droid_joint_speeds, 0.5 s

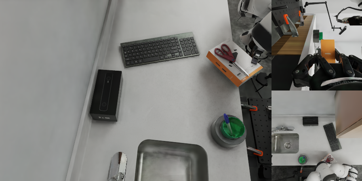R joints -25 63 -58 -114 54 40 -105, 205 -238 67, 38 93 0, 0 0 100, 43. Camera 648 303 809, 5 -45 -89, -100 -9 -1

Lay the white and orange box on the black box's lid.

[0.34, -0.21, -0.19, -0.26, 0.25, -0.07, 0.28, 0.97]
